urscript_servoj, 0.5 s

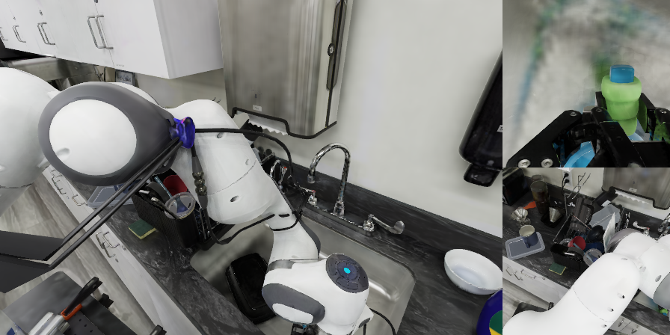R joints -32 54 -16 -106 37 153 -85, 381 -447 -101, 2 5 -100, -15 99 5, 34. Camera 77 -478 605, 73 46 -51, 51 -86 -4
servoj([-0.5588, 0.9465, -0.2837, -1.8546, 0.6385, 2.6628, -1.4869])
rq_move(155)

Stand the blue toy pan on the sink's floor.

servoj([-0.5574, 0.9716, -0.2828, -1.8371, 0.6567, 2.6800, -1.5062])
rq_move(254)
